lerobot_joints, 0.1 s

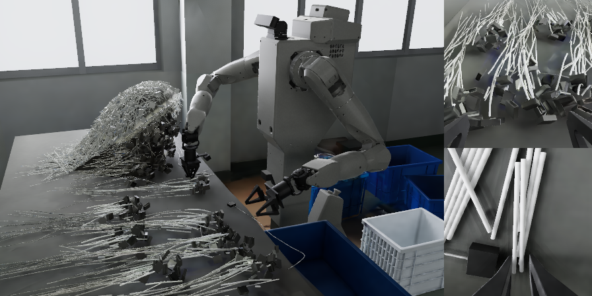R joints -55 -52 91 105 48 36 62, 445 -179 13, 0 0 -100, -15 99 0, 16. L joints -38 12 28 -123 19 23 16, 392 450 146, 93 2 -38, 1 -100 -2, 89. Camera 968 1699 872, -32 -88 -34, -94 34 0
{"right_j1.pos": -54.7, "right_j2.pos": -52.2, "right_j3.pos": 91.5, "right_j4.pos": 105.0, "right_j5.pos": 47.8, "right_j6.pos": 36.5, "right_j7.pos": 62.3, "right_grip.pos": 18, "left_j1.pos": -37.7, "left_j2.pos": 12.5, "left_j3.pos": 28.3, "left_j4.pos": -123.3, "left_j5.pos": 18.9, "left_j6.pos": 23.4, "left_j7.pos": 16.4, "left_grip.pos": 99}

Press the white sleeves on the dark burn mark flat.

{"right_j1.pos": -55.2, "right_j2.pos": -52.7, "right_j3.pos": 91.1, "right_j4.pos": 106.0, "right_j5.pos": 46.6, "right_j6.pos": 36.7, "right_j7.pos": 63.6, "right_grip.pos": 19, "left_j1.pos": -37.7, "left_j2.pos": 12.5, "left_j3.pos": 28.3, "left_j4.pos": -123.3, "left_j5.pos": 18.9, "left_j6.pos": 23.4, "left_j7.pos": 16.4, "left_grip.pos": 99}
